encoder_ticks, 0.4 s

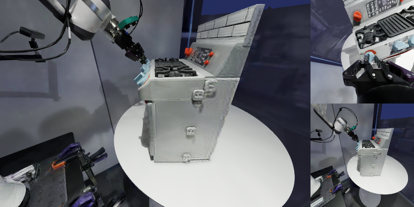R joints 5 5 21 -120 -60 129 -54, 611 163 364, 55 -46 -70, -79 -56 -25, 30. Camera 266 -362 454, 54 69 -48, 78 -62 -2
2109,2108,2288,687,1369,3514,1434,30

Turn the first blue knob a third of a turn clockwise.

2105,2103,2281,678,1367,3545,1586,0
